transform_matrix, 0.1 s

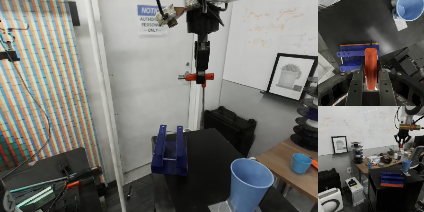R 513 26 323, 3 -2 -100, -62 -79 -1, 20. Camera 206 -310 439, 43 81 -41, 88 -48 -2
matrix: 0.784 -0.619 0.034 0.513 -0.619 -0.785 -0.020 0.026 0.039 -0.006 -0.999 0.323; gripper: 0.020

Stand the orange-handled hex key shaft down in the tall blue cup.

matrix: 0.787 -0.612 0.074 0.501 -0.608 -0.791 -0.068 -0.024 0.100 0.009 -0.995 0.328; gripper: 0.000
